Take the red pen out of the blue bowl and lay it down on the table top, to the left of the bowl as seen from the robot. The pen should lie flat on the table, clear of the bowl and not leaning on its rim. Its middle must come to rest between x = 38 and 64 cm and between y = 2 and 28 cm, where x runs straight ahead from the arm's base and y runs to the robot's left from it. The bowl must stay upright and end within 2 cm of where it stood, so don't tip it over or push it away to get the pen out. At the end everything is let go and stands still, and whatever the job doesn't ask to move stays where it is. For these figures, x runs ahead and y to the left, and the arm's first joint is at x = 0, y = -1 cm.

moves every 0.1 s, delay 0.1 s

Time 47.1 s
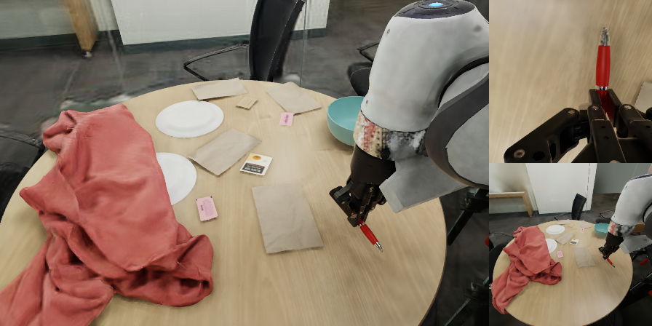C541 R546614338500600501407500463012e592450316

R497516500
R497512500
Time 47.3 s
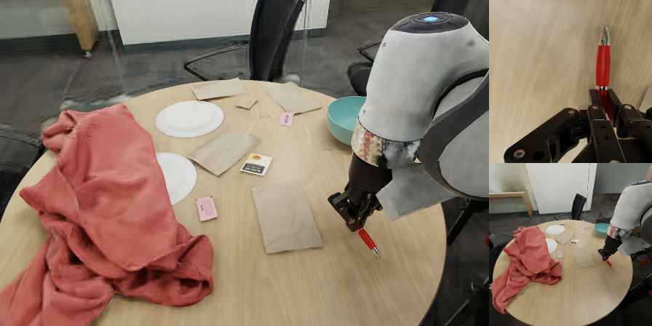C541 R545617338500600501407500463012e590452317

R497511500
R498508500
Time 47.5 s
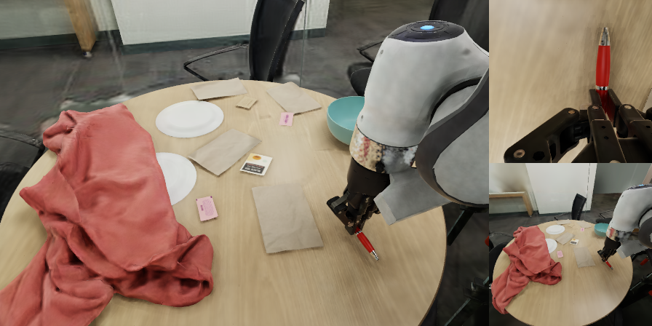C541 R545619338500600501407500463012e589454318

R498508500
R498509500
